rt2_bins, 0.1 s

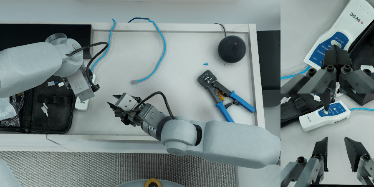R 412 143 72, 47 67 -57, 82 -57 1, 28. L 463 246 41, 1 0 -100, -47 88 -1, 0. Camera 156 47 1091, 27 0 -96, 2 -100 0

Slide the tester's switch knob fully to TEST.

0 128 128 128 128 128 128 183 128 127 128 128 128 128 254
